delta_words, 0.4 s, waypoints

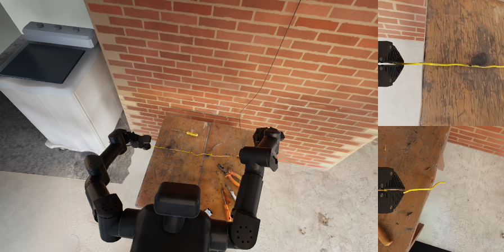R 444 1212 605, 0 100 -1, 11 -1 -99, 2. L -257 1349 730, 33 91 26, -11 31 -95, 2. Camera 1323, 2 83 56, 100 -2 0

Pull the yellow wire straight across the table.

R right 10 up 2 near 2 cw 7 close 2 L right 0 close 2
